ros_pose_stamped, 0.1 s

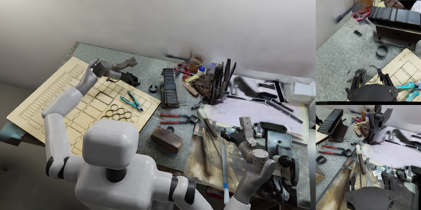R 365 -429 147, 75 32 -57, 39 -92 0, 72. L 631 111 75, 40 -57 -71, -82 -57 0, 43. Camera -220 -187 1194, 53 10 -84, 20 -98 0
right_pose: {position: {x: 0.3653, y: -0.4287, z: 0.1466}, orientation: {x: -0.869, y: -0.175, z: -0.453, w: 0.093}}
right_gripper: {position: 0.0724}
left_pose: {position: {x: 0.6314, y: 0.1108, z: 0.0747}, orientation: {x: 0.822, y: -0.427, z: 0.335, w: 0.175}}
left_gripper: {position: 0.0429}

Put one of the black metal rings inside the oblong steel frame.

left_pose: {position: {x: 0.6141, y: 0.1314, z: 0.0749}, orientation: {x: 0.821, y: -0.426, z: 0.336, w: 0.176}}
left_gripper: {position: 0.0000}
